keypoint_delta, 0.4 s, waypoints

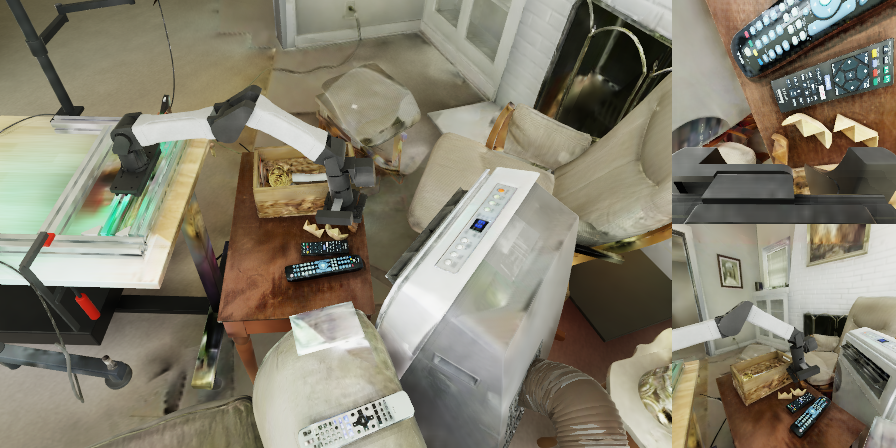R 42 897 866, 16 99 -3, -96 16 22, 61. Camera 943, 0 74 67, 100 0 0

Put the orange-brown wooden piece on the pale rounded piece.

R511528493502498502512500500
